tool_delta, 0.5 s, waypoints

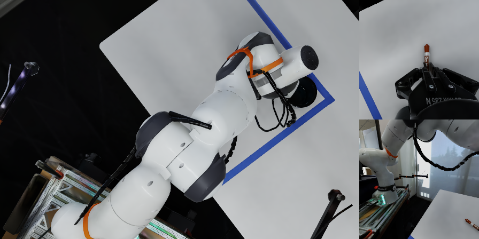R 220 1513 266, -40 91 -5, -12 0 99, 17. Camera 1533, 1 100 10, 100 -1 0

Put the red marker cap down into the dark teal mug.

R502487385500462504484
